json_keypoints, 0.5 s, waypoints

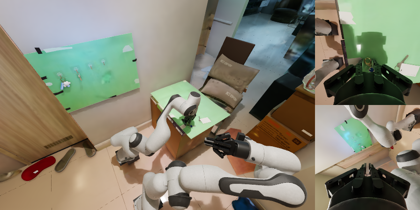R 314 -291 955, -66 75 -6, -31 -34 -89, 11. L 501 4 617, 1 0 -100, 100 -3 1, 30. Camera -40 -421 1512, 35 60 -72, 86 -50 0
{"right": {"points": [393.5, -381.0, 962.2, 318.9, -286.0, 969.0, 309.5, -296.3, 941.8]}, "left": {"points": [500.1, 3.9, 737.0, 526.3, 3.2, 617.2, 476.1, 4.8, 616.7]}}

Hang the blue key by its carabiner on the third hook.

{"right": {"points": [393.7, -381.3, 962.9, 319.1, -286.3, 969.0, 309.8, -296.8, 941.8]}, "left": {"points": [500.8, 3.9, 749.0, 511.2, 3.6, 629.0, 491.1, 4.4, 628.9]}}
